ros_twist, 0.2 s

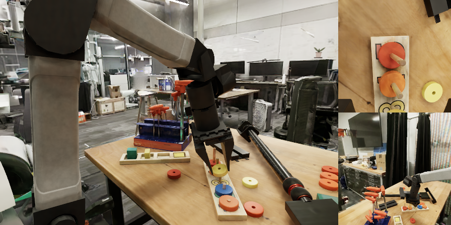R 338 -60 52, 28 -5 -96, 71 -66 24, 32. Camera -9 -309 277, 62 76 -22, 77 -64 -3

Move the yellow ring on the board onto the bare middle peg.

twist: {linear: {x: -0.009, y: -0.001, z: -0.011}, angular: {x: 0.05, y: 0.41, z: 0.00}}
gripper: {position: 0.000}
